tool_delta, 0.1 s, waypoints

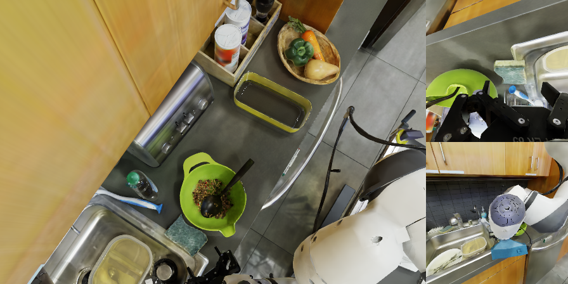R -25 1119 -48, -36 74 57, -82 5 -58, 87. Camera 1194, 0 97 24, 100 0 0

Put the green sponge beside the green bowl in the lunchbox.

R499500534499502499500
